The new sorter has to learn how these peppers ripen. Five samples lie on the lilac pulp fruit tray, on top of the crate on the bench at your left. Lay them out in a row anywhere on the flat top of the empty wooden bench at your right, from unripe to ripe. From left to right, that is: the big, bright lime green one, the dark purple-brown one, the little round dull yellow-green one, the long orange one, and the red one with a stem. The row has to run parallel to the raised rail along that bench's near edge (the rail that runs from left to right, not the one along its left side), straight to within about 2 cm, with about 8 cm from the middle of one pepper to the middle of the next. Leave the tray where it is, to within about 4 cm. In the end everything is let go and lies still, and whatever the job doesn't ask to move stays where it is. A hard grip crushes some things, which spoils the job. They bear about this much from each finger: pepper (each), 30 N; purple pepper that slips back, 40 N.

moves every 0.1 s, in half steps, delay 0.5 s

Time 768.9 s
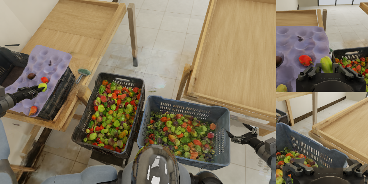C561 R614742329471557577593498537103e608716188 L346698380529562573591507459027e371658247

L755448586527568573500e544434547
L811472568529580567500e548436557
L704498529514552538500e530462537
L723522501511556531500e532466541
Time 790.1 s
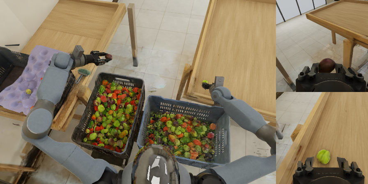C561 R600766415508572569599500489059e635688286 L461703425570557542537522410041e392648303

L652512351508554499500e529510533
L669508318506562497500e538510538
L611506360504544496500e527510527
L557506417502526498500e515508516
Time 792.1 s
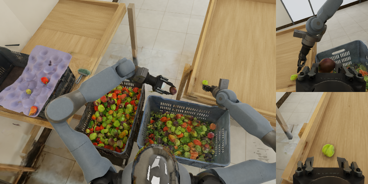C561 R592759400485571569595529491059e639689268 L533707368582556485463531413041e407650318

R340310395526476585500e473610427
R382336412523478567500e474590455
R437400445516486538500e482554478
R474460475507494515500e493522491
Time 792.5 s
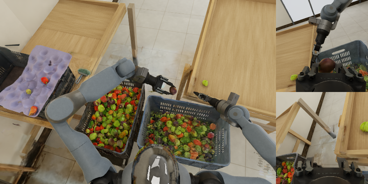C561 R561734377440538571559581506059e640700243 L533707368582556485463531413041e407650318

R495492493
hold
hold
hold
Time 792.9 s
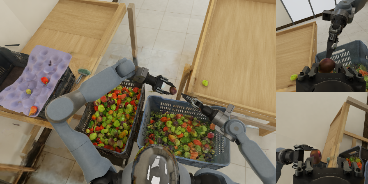C561 R541708362424501565522595523059e637713233 L533707368582556485463531413041e407650318

R493500507500500500495
R485500513500500500495
R482500514500500500493
R483500512498500500495
R485500513
R489500511
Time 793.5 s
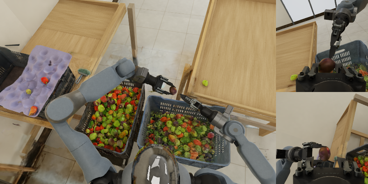C561 R539707362424500565520595524057e637713234 L533707368582556485463531413041e407650318

R491500509
R491500511
R491500511
R493502509
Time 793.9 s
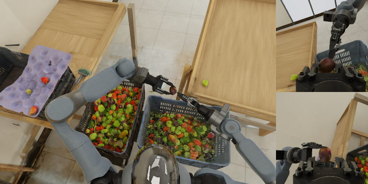C561 R536706365424500565520595523052e639709238 L533707368582556485463531413041e407650318

R495502508
R495500508
R493500509
R493500509
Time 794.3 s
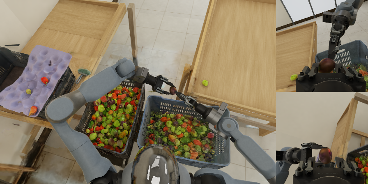C561 R534706366423500564520595523051e640703242 L533707368582556485463531413041e407650318

R495502508
R495500508
R495502508500502500495
R495502508500502498495
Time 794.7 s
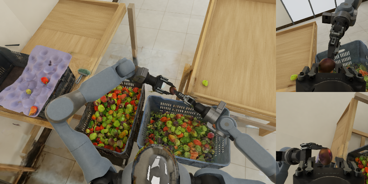C561 R532706368424500564520595523051e641698246 L533707368582556485463531413041e407650318

R493504507500500500490
R491502505500500500490
R497506506498500498490
R500502502500500500490
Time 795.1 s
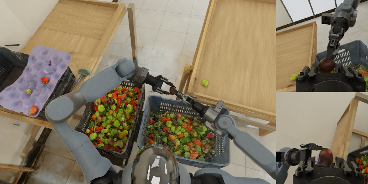C561 R531706369424500565520595523050e641694249 L533707368582556485463531413041e407650318

R500502502500500500490
R500500502500500500490
R500500500500500500490
R500500500500500500490
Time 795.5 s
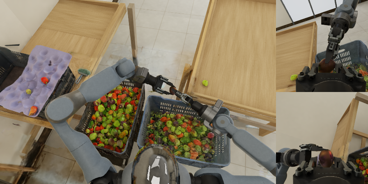C561 R529706370424500565520595523038e642690252 L533707368582556485463531413041e407650318

R500500500500500500490
R500500500500500500490
R500500500500500500495
R500500500500500500495
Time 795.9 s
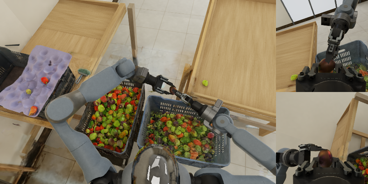C561 R530707370424500565520595523030e642690252 L533707368582556485463531413041e407650318

R500500500500500500495 L500500500500500500540
R500500500500500500505 L500500500500500500540
L500500500500500500535
L500500500500500500516
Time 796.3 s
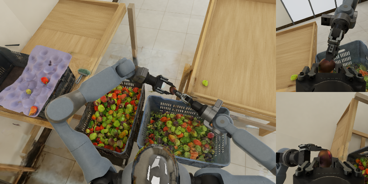C561 R530707370424500565520595523029e642690252 L533707368582556485463531413041e407650318

L500500500500500500505
hold
hold
hold
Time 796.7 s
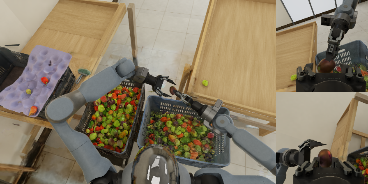C561 R530707370424500565520595523029e642690252 L533707368582556485463531413080e407650318

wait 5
R509518511499502494500e500494504
R536566540492506477500e498478518
R579630576485514454500e496460538
R628676603481520434500e492446556
R675698616478522421500e484440575
R717694619477524413500e477442588
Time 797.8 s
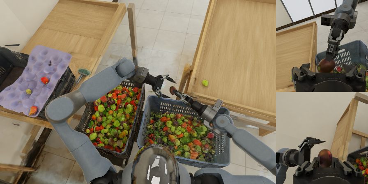C561 R531710372424504565524595522029e641687255 L533707368582556485463531413085e407650318

R744668611479524409500e470450597
R747628603483522412500e464460599
R730584592486520418500e462472597
R693546578491518431500e461484585
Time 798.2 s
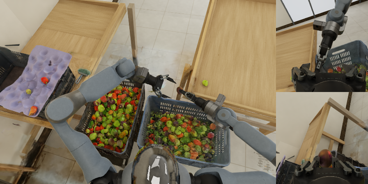C561 R552740388441541570562578507029e639680264 L533707368582556485463531413085e407650318

R645518561495514447500e469492565
R585506537497508468500e480498540
R535500516499502488500e492500515
R510500503
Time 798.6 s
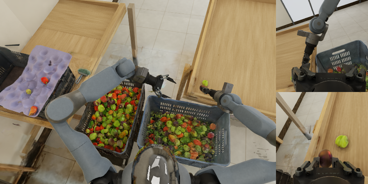C561 R600769409490573567596525487029e633671282 L533707368582556485463531413085e407650318

hold
hold
hold
hold
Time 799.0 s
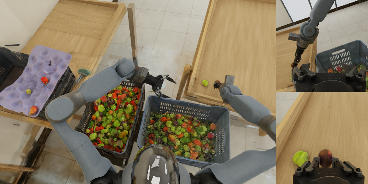C561 R619771417513574566598500481029e629670292 L533707368582556485463531413085e407650318

hold
hold
hold
L489500511502496502500e494498495
L455500548501486506500e487492485
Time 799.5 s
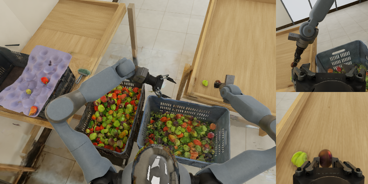C561 R619771417513574566598500481029e629670292 L533707368582556485463531413085e406650318

L404496595503472510500e477484470
L347488639505456515500e464478454
L293476660504444517500e458476441
L238462664502436518500e453476433
L189450649500428516500e449480424
L302460584501454508500e467488450
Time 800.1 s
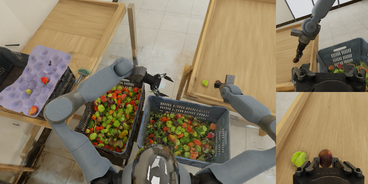C561 R619771417513574566598500481029e629670292 L524708377580559492469530410085e404649315

L279458560501450506500e465492444
L192452543495432506500e455494425
L255456535500448502500e463502444
L263462502498450498500e467506446
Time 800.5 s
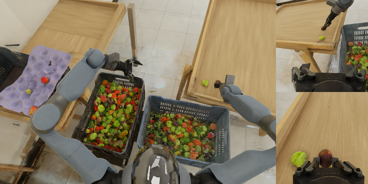C561 R619771417513574566598500481029e629670292 L469701410566569528511529405085e395644301

L198466463493434493500e459510429
L259472474499448494500e465512446
L286482448497452494500e473514451
L248492408491442487500e466522440
